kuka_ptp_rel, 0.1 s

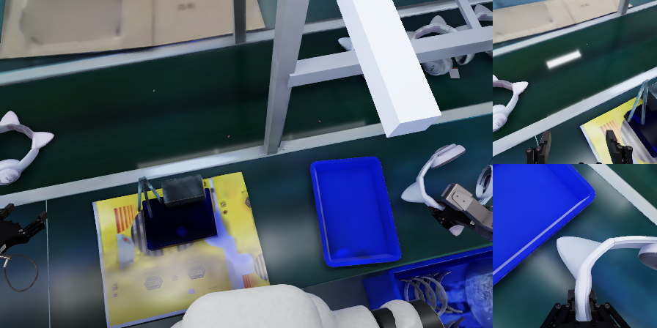R joints -69 44 62 -100 15 3 59, 220 -555 100, 53 20 -82, 62 -76 21, 15. L joints 29 44 -57 -121 -21 54 -65, 366 429 281, 74 -34 -57, -42 -91 -1, 70. Camera 107 -9 1072, 32 -7 -94, -20 -98 0

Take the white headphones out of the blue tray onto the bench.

R: PTP_REL {A1 1.19, A2 0.29, A3 -2.51, A4 1.57, A5 -0.59, A6 -0.44, A7 -1.99}
R: GRIP(0.0)
